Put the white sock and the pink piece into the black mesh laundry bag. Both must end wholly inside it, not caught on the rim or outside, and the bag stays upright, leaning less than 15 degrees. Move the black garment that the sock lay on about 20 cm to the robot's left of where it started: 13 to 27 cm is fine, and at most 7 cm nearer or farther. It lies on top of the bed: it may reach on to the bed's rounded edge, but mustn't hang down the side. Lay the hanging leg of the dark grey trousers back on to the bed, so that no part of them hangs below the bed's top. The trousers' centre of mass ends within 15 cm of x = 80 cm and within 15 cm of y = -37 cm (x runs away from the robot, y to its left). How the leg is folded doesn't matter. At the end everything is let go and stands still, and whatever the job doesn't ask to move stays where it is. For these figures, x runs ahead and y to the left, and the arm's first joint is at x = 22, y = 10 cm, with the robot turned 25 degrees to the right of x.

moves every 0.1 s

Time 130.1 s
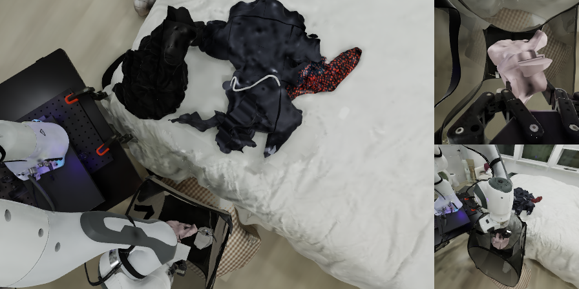C588 R461720167500600500594500466048e404579238

R500543499
R500534498
R501536497
R502538496
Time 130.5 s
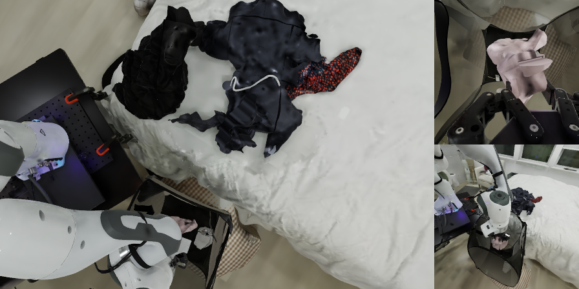C588 R461731168500600500594500466048e410585235

R502541496
R502535496
R502532496
R503527496
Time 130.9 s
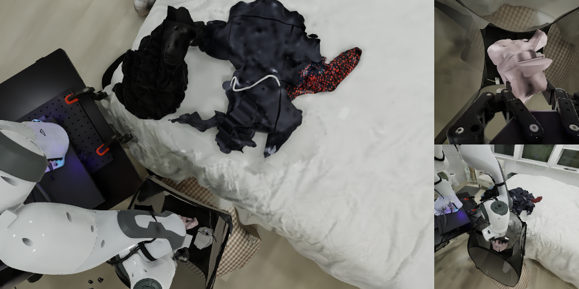C588 R460742168500600500594500466048e414592232

R503523497
R503520497
R502517497
R502513497
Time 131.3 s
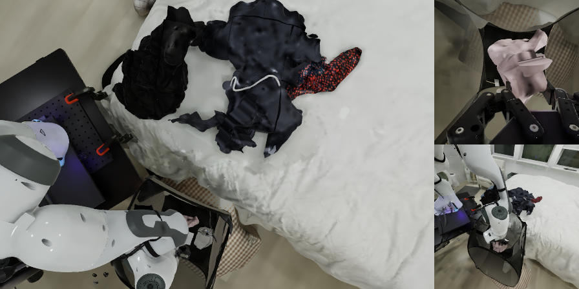C588 R460748168500600500594500466048e417596230

R502511498
R503510498
R503510498
R502510498
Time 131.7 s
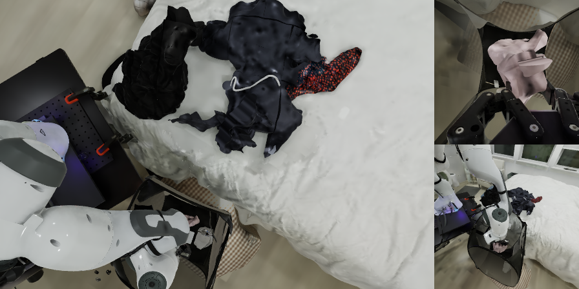C588 R461751167500600500594500466048e418598229

R502507498
R501504498500499500526
R501502499500499500526
R502500499500499500526
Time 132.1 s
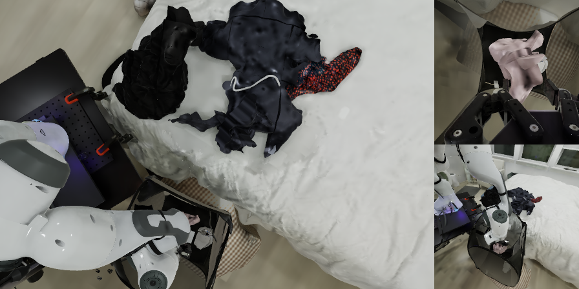C588 R461752167500600500594500466060e419599228

R501500499500499500519
R501500500500499500509
hold
hold
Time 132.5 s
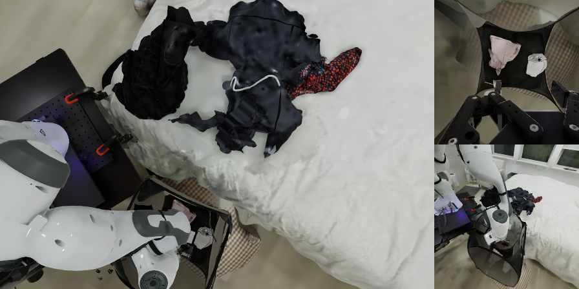C588 R461752167500600500594500466075e419599228

hold
hold
hold
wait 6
R500477500
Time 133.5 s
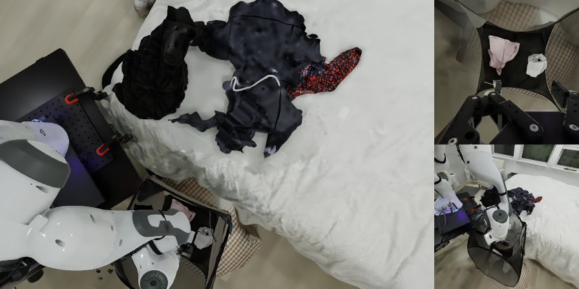C588 R461752167500600500594500467075e418599229

R500455500
R499433500
R496418505
R492411510
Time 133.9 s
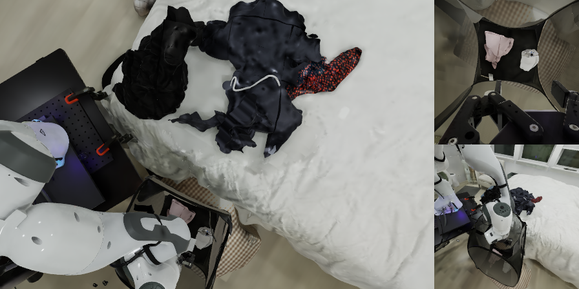C588 R464738163501600498595498469075e414592233

R488411514502502502500
R486414516502503502500
R485417517503503502500
R485419516503503502500
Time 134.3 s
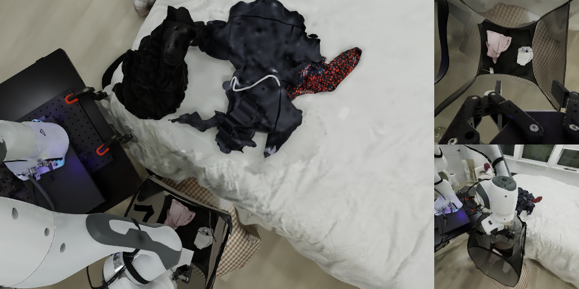C588 R465713163501600498595498469075e404579239

R486420515503503502500
R486420514502503502500
R487420514502504502500
R488443513502504502500
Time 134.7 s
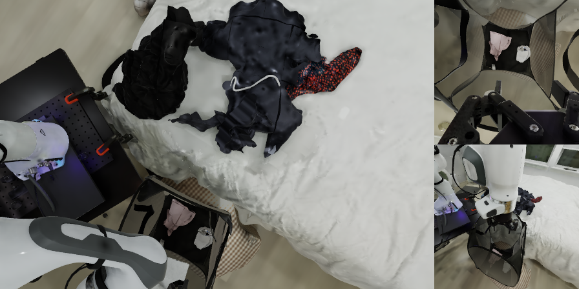C588 R464691165502600498595498469075e391570242

R489465511502503502500
R488486509501503502500
R489497507501503503500
R489501507501503504500
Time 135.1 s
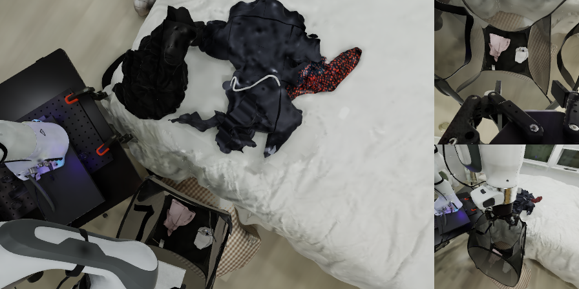C588 R464685166502600499595498469075e386568243

R490500506501503504500
R492499505500503503500
R494498503
R496498502
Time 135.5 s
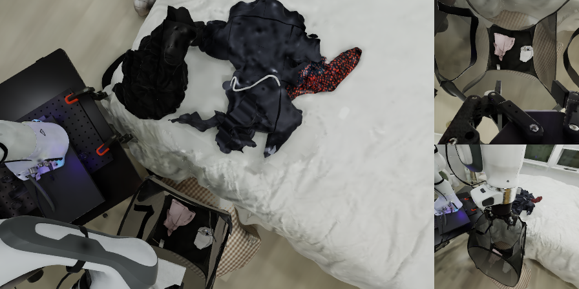C588 R462685167499600499594501466075e386567244

R498498502
R499497501
R500498501
hold
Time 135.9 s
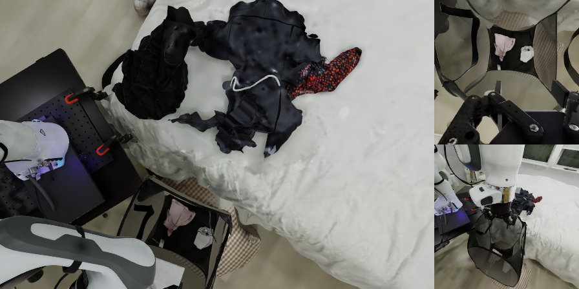C588 R461685167499600500594500466075e385567244

hold
hold
hold
hold
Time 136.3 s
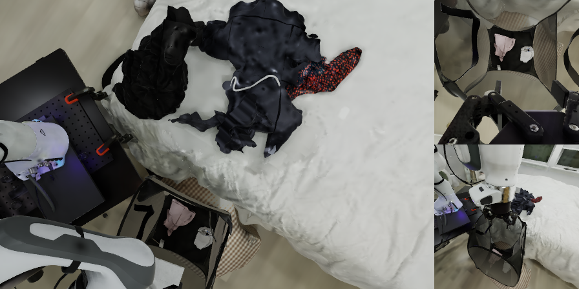C588 R461685167499600500594500466075e385567244

hold
hold
hold
hold
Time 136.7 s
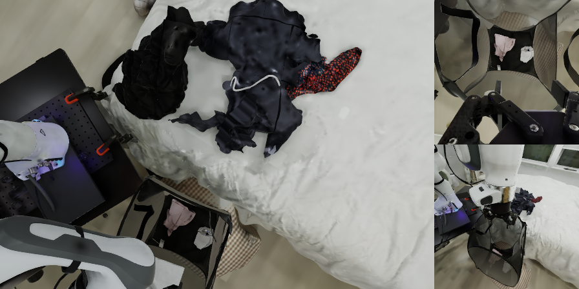C588 R461685167499600500594500466075e385567244

hold
hold
hold
hold
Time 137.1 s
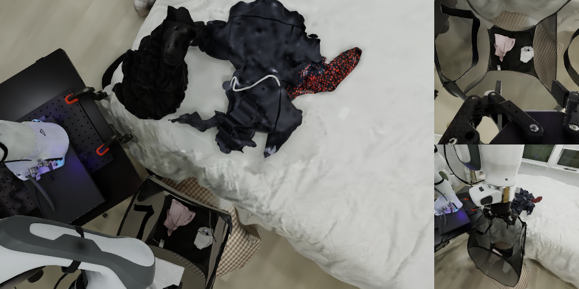C588 R461685167499600500594500466075e385567244

done
